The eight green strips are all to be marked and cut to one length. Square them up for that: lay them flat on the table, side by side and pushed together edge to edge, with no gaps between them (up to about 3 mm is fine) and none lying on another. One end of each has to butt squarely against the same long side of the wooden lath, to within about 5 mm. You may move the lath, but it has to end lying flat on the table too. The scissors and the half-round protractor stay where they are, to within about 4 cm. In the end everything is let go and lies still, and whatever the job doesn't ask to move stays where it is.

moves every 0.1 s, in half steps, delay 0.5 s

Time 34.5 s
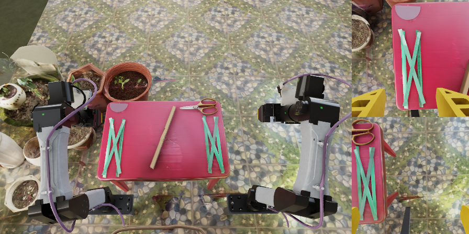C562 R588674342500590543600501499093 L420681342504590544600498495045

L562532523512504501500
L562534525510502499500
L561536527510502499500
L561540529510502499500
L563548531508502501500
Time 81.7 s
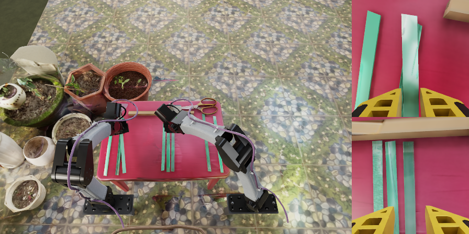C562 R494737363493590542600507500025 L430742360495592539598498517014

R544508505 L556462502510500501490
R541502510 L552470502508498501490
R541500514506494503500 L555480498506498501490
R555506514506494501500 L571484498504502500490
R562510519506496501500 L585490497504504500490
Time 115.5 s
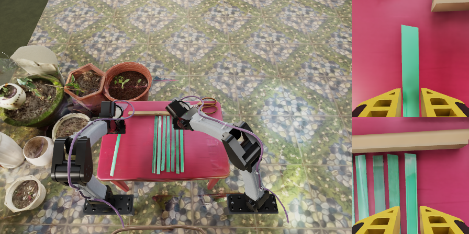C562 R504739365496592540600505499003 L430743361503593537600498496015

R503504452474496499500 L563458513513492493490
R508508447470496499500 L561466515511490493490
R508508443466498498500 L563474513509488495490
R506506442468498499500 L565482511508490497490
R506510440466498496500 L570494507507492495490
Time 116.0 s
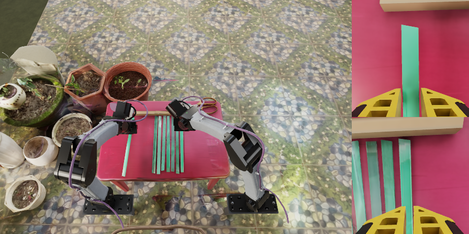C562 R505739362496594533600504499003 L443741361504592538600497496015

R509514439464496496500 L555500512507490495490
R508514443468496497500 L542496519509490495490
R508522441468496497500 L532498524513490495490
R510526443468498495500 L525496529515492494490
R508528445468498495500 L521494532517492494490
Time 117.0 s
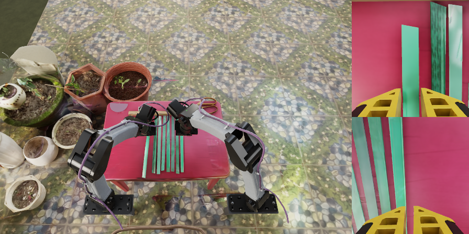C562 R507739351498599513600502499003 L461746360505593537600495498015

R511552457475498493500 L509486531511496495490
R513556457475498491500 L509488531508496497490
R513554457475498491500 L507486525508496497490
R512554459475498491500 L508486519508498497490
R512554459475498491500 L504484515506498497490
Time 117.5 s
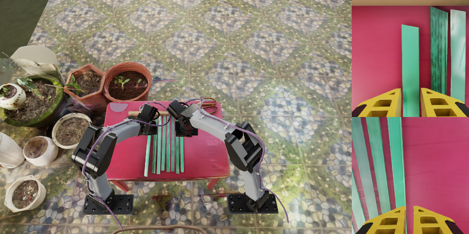C562 R507739350497599511600503499003 L462748363505592538600495499015

R512554459475498491500 L504484515506498497490
R514554459475498491500 L504484515506498497490
R514548461479498492500 L504484515506498497490
R513530469485498492500 L504486515506498497490
R508512483492498495500 L505486513506498497490
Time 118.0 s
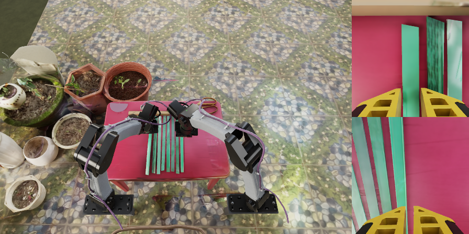C562 R507739350496599510600504499003 L463748365505592539600495499015

R501502494 L503488510506498497490
L503490508504498496490
L501490508
L501492506
L502492504
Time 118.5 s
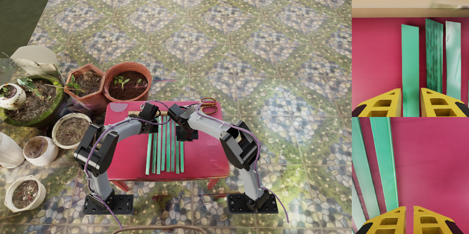C562 R508746345500600500600500499003 L463748365505592539600495499015

L500494502
L500494502
L500496502
L500496502
L500496500
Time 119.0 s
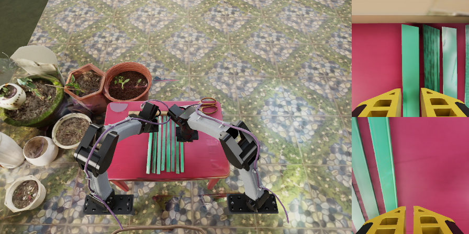C562 R508746345500600499600500499003 L464747366506591541600494499015

L500496500
L500496500
L500496500
L500496500
L500496500
L500496500
L500496500
L500496500502500500514
L500498500500500500512
L500500498500500500509
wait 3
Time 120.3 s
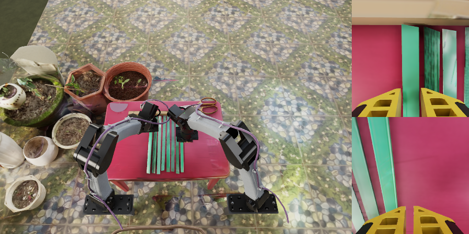C562 R508746345500600499600500499003 L464746366506591541600493500021

R500502500 L500494498502500500500
R500506500498500500500 L500484498504500498500
R500512500 L502470500
R500514500496500498500 L500462502
R500512500 L508462521494500503540
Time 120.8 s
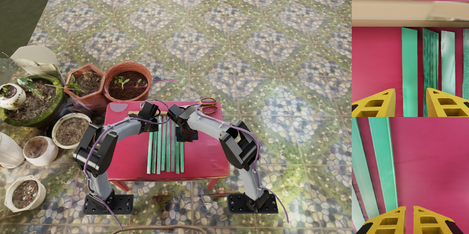C562 R508746345500600499600500499003 L464746367506591542600493500026

R500510502 L514460542485500506540
R502506500 L520474560479500508540
R502506500 L514516558468500513521
R502506500 L505556533458500516511
R502508500498500498500 L502570522456502517500
R502510500 L504564517458504516500
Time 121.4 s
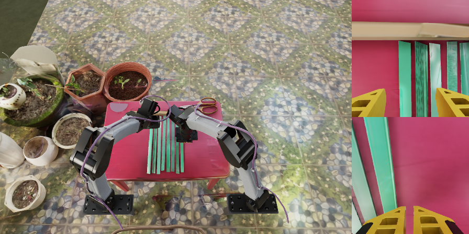C562 R508748345502600498600498499003 L468732375509587548599490500070

R502510500 L506554517462504512500
R502504500 L500554496467504510500
R500502500 L495560487467504510500
L496566485469504511500
R500504500 L499566494471504511500
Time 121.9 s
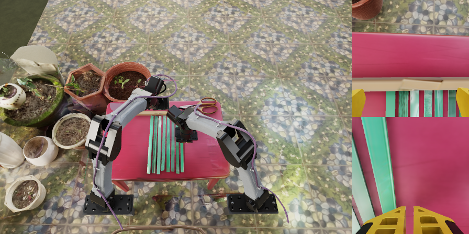C562 R508749345502600497600498499003 L472730390505591541600493503085

R500504500 L497568492473504509500
R500504500 L496564485473504509500
R500504500 L492564481475504509500
R500506500 L492568479477504508500
R500506500 L492572479477506508500
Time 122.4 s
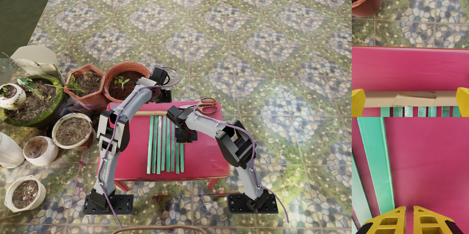C562 R508750345503600497600497499003 L474731397504594535600495503085

R500506500498500500500 L494574481479506508500
R500506502 L494570481479506508500
R500504502 L494562479481504506500
R500504502 L494554479481504506500
R502504502 L494550479483504506500
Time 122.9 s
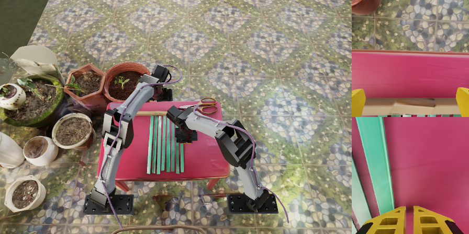C562 R508750345503600497600497499003 L474733398503595532600496504085

R500504500 L494550479483504506500
R500504500 L494552479483504506500
R500504500 L494546481483504504500
R500504500 L496532485488504503500
R500504500 L497512492494504501500
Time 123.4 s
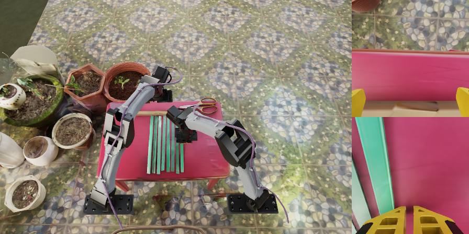C562 R508750345503600496600497499003 L474735398502595531600497504085

R500504500
R500504500 L502492502
R500504500 L502492502
R500504500 L502494502
R500504500
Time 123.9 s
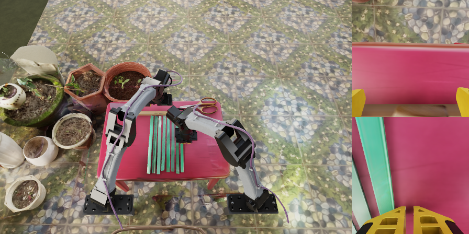C562 R508750345503600496600497500003 L474742396500597524600499502085

R500504500
R500504500
R500504500
R500504500
R500504500
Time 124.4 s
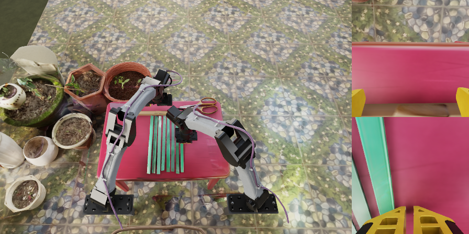C562 R508750345503600496600497500003 L474742396501597524600499501085

R494506499 L500500500
R488508499 L500502498
R484508500 L500504498500498500500
R480508502 L499508494498498502500
R476508501504500502500 L499510494
R474508499 L499512492
R472508497506500505500 L499514492496500502500
R470508497506502505500 L499516490
R468508497506502505500 L499518490494500503500
R466508498503504506500 L499520490494498503500
R466508498503504506500 L499522490
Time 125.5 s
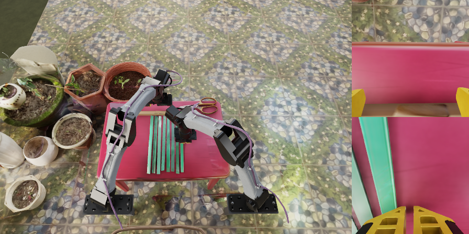C562 R507750345505600495600495501003 L474742396501597524600499501085

R466508498503504506500 L499524492
R466508498503504506500 L501524492
R466508496503504506500 L499528490494498503500
R466508496503504506500 L499530490494498503500
R466508496503504506500 L499530488494498503500
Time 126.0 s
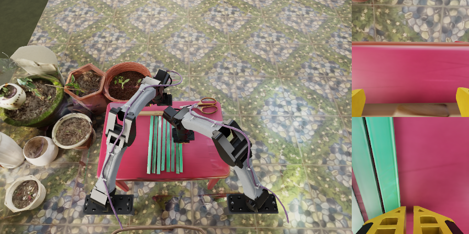C562 R504750345504600497600496501003 L474742396501597524600499501085

R464508496503504506500 L499532488494498503500
R464508496503504506500 L499534488494500503500
R464508496503504506500 L500534486492500503500
R466508496503504506500 L498536484492498503500
R466508496503504506500 L498536484491498505500
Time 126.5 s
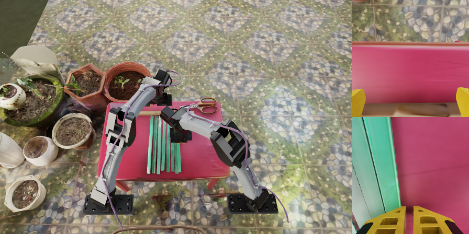C562 R502750345503600498600497501003 L474742396501597524600499501085

R466508494503504506500 L498538484491500505500
R464508496503504506500 L498538484491500505500
R464508494503504506500 L498536486492498503500
R464508496503504508500 L500532486492498503500
R466508494503504508500 L499528488494498503500
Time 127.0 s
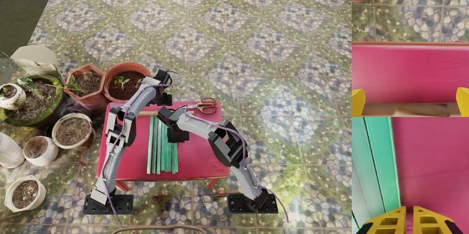C562 R498750345502600499600498501003 L474742396501597523600499501085

R470508495503504506500 L499524490494498503500
R472508495501504506500 L499516494
R476508495501504506500 L498506498
R478508496501504506500
R480508496502504504500 L502494502
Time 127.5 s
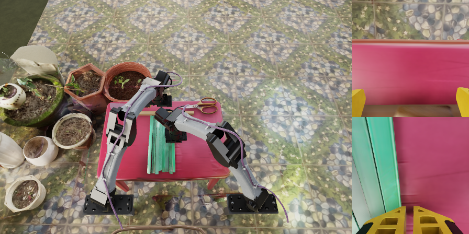C562 R495750345501600500600499501003 L473745395499598521600500501085

R480508496502504504500 L502494500
R482508496 L502494502
R485508494 L502494502
R486508497 L502494502
R486508497 L502496502
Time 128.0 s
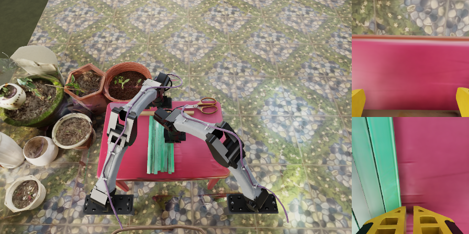C562 R494750345500600501600500501003 L473747394499598519600501502085

R486508497 L502496502
R486508497 L502496502
R486508497 L502494502
R486506497 L502496502
R488508497 L500496502
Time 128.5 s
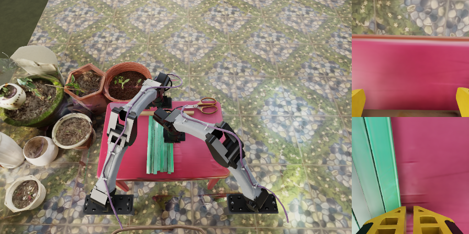C562 R494750345500600501600500500003 L473747394499598519600501502085

R488508497 L502496502
R490508497 L502496500
R490508497 L500496502
R490506497 L500496502
R490508497 L502496500
R490508497 L502496502
R490508497 L502496502
R490506497 L502496502
R490508497 L500496502
R490506497 L500496502
R492508497
R492506497 L500496500
R492506497 L500496498502498498500
R492506497 L500498496502494498500
R492508497 L499498492
R492508497 L499498488
R492508497 L501494488
R492508497 L503486492
R492508497 L503486490502500500500
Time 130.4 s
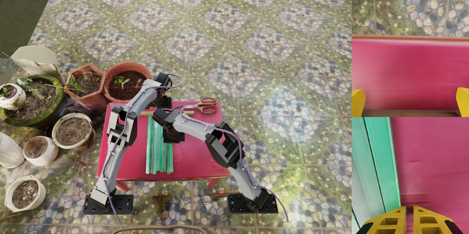C562 R493750345500600501600500499003 L473747394499598519600501503085

R492508497 L503486488
R492508497 L503486486
R492506497 L503486486
R492508497 L504486484
R492508497 L504486484
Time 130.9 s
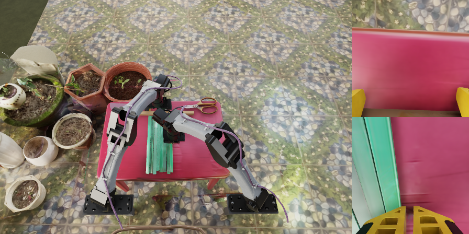C562 R493750345500600501600500499003 L472749393498598518600501505085

R492508497 L503486486
R492506497 L503486488
R492508497 L503486490
R492508497 L503488492
R492508497 L503486492
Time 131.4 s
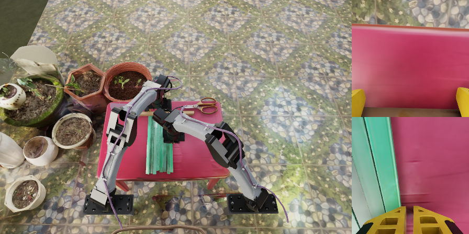C562 R493750345500600501600500499003 L472749391498599517600502504085

R492508497 L503488494
R492506497 L502490498
R492508497 L500494502
R492508497 L498496504
R492508497 L498498504
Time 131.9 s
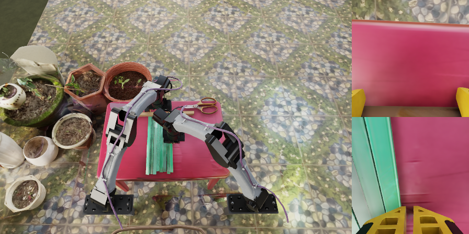C562 R493750345500600501600500499003 L472748390498599517600502504085

R492508497 L498498504
R492508497 L498498504
R492508497 L498498504
R492508497
R492508497
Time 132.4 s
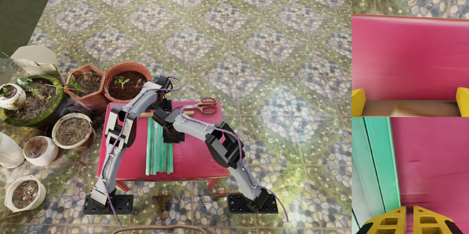C562 R493750345500600501600500499003 L473747390498598518600501505085

R492508497
R492508497
R498506496 L499498508
R506508497 L499498514
R514506498498500500500 L498498522502500498500
R525506497 L499498528504500498500
R532502497 L497500524502500498500
R541500496496500500500 L496500520502500500500
R545486495 L494490515502500498500
R547472497498498500500 L491478511504500498500
R549444495 L487454507
R549416495 L485430504
R555372492509500493500 L471400489506500501500
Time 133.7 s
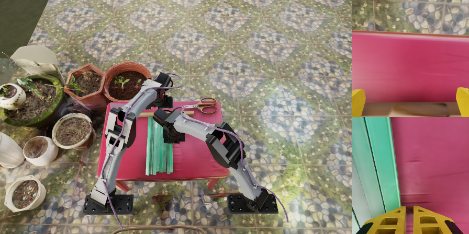C562 R493750345498600503600502499003 L475743394500597523600499505085

R559330494519500496500 L457380473506500501500
R546342501520498500540 L459412471504500502508
R563338497530498497540 L443428454501502506508
R579344490535498492540 L430450436499502508500
R576378490529500489540 L441480447495502510500
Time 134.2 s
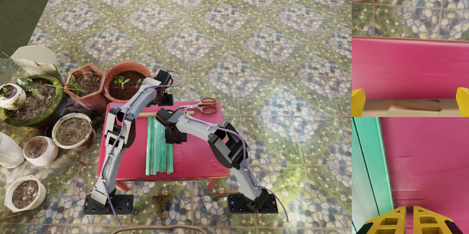C562 R496746343498600500600502500003 L475733394502596528600496505085

R582370483536498488540 L439458453505502507500
R589370479540498486522 L435444451510504505500
R597368474542500484507 L423442431510504505500
R595364480544500487500 L420430437516504504500
R588382487539502488500 L429436448516504504500
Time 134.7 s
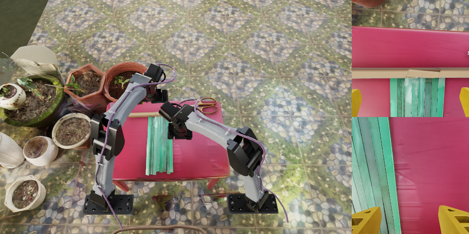C562 R501724343493599513600507500071 L466717384501595531600497505093

R584408489534502486500 L440452457512504505500
R571440492524504484500 L460478478505504507500
R559458494518502486500 L473500487501504506500
R551464497513502489500 L479510494497504506500
R549466497511502491500 L481510494497502506500
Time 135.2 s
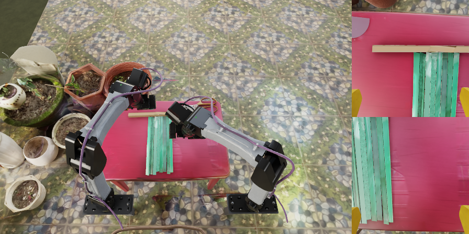C562 R508705339493594533600506504092 L453702370500592539600498505093

R547464497511502491500 L480502498
R547464497511502491500 L484500498
R542466499511502493500 L486504500
R530472499508502497500 L488510501
R518484500506500499500 L490512503
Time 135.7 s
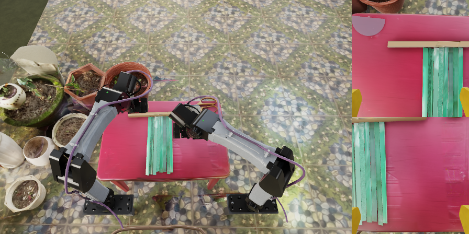C562 R511702338496592538600503503092 L448698365499590543600499504093

R508498503 L490512503
R502504502 L490512503
R498502504 L492512503
R498500504 L496510502
R498500504 L498510500
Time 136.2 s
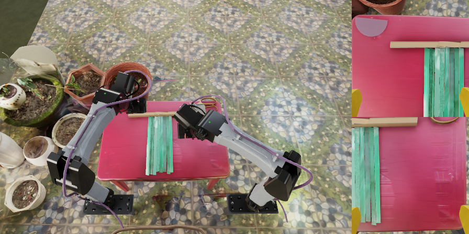C562 R517697337499590543600500504092 L447696365499590544600499504093

L500510500
L500510500
L500510500
L500510500
L500510500
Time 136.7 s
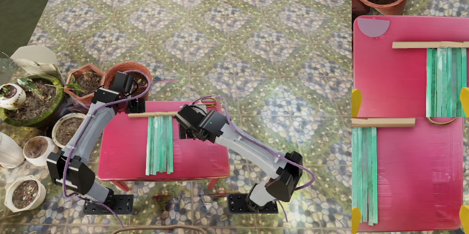C562 R517697337499591543600499504092 L446696365499590544600500503093

L500508500
L500504500
hold
hold
hold
hold
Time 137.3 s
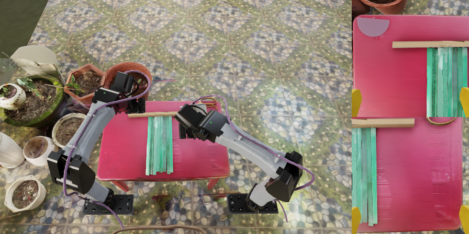C562 R517697337500591543600499504092 L446698365498590543600501503093

hold
hold
hold
hold
hold
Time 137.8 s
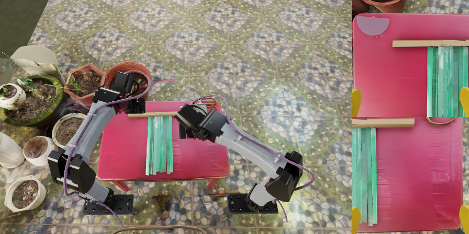C562 R517697337500591543600499504092 L446698365498591542600501503093

hold
hold
hold
hold
hold
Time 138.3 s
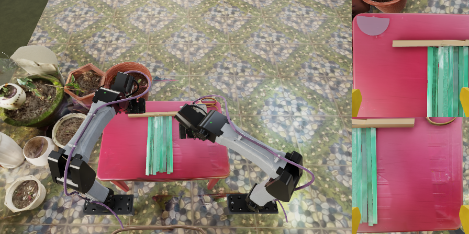C562 R517697337500591543600499504092 L446698365498591542600501503093

done
